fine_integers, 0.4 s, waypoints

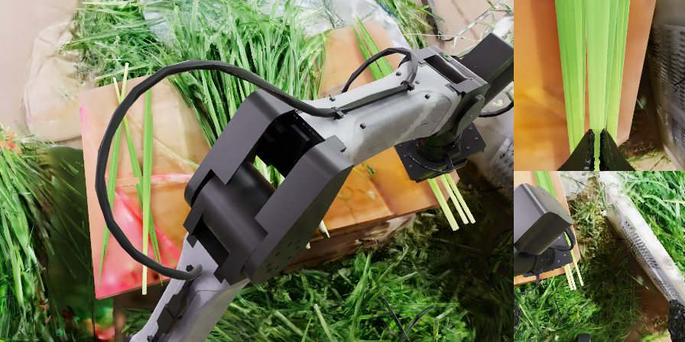R 270 -248 309, 46 2 -89, 3 -100 0, 94. L 323 -165 27, 10 -22 -97, 33 -91 24, 6. Camera -7 16 688, 43 12 -89, 5 -99 -10
26965,-24812,30902,-30406,-445,-7405,9400,32303,-16481,2704,28577,5018,945,585

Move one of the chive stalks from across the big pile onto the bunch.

26964,-24810,30916,-30403,-440,-7413,9400,32206,-16380,2804,28569,5062,948,1936
